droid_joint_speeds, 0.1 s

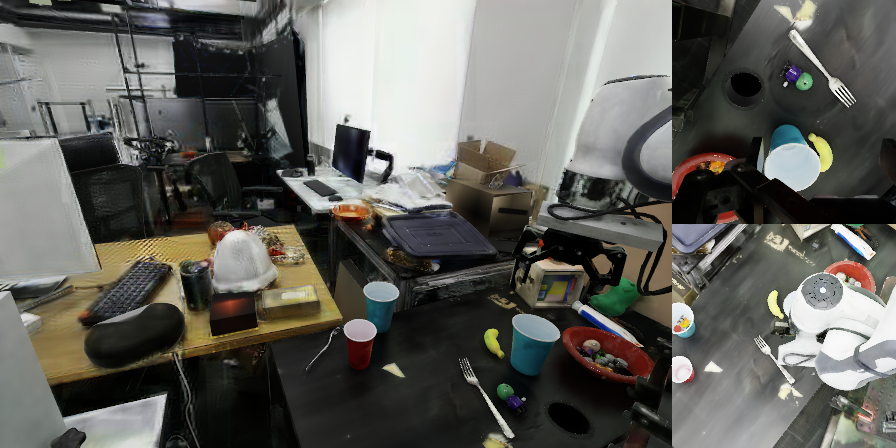R joints -16 -3 13 -166 0 167 70, 365 -22 287, 7 0 -100, 96 27 7, 89. Camera 244 593 605, 70 -61 -36, -66 -75 0

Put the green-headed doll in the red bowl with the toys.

[0.41, 0.61, -0.53, 0.22, -0.69, 0.35, 1.22, 0.01]
